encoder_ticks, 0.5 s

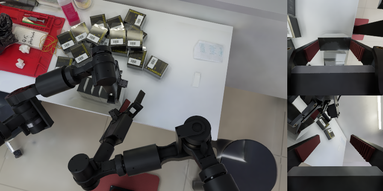R joints -8 103 10 -83 16 120 52, 450 -13 189, 88 -15 -44, 29 -56 77, 84. L joints 16 98 -60 -57 -45 109 22, 476 74 90, -4 -4 -100, -100 -5 4, 73. Camera 208 -105 1130, 26 6 -96, 23 -97 0
1956,3217,2167,1109,2234,3412,2639,84,2225,3160,1362,1404,1540,3285,2301,73

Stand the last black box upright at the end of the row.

1956,3207,2167,1094,2238,3420,2642,86,2255,3136,1421,1360,1527,3274,2323,69
